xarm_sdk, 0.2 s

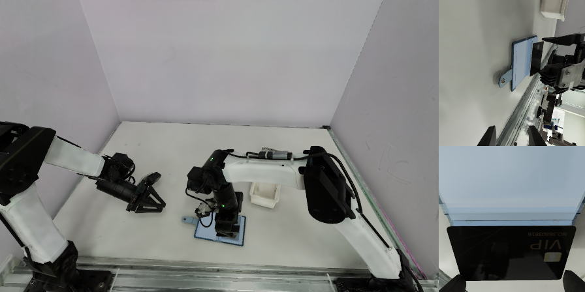R 179 -30 43, -4 -24 -97, 99 -16 0, 84. L 214 209 65, -14 -87 -47, -7 -47 88, 29. Camera -183 19 664, 76 0 -65, 2 -100 2
right.set_servo_cartesian([178.6, -29.5, 43.3, -179.9, 14.2, 81.0])
right.set_gripper_position(760)
left.set_servo_cartesian([214.0, 208.5, 65.2, 118.1, 0.4, -8.9])
left.set_gripper_position(259)

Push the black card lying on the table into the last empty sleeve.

right.set_servo_cartesian([181.0, -22.2, 45.2, -180.0, 14.4, 81.0])
right.set_gripper_position(665)
left.set_gripper_position(269)
